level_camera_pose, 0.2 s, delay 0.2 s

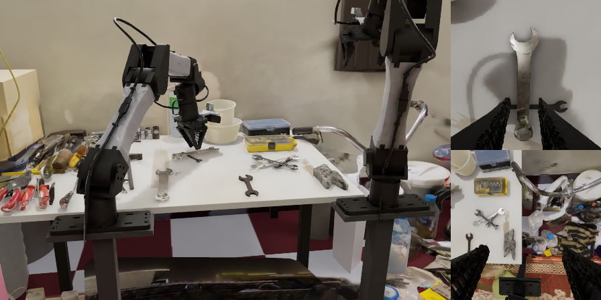R 365 146 1178, -8 90 43, 99 3 12, 94. L -98 420 1312, 13 99 9, 58 0 -81, 38. Camera 456, 0 32 95, 100 0 0
R591536544492590543599503512094 L475605578513599509558500419038

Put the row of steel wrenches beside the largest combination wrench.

L476609578512599508558500419038
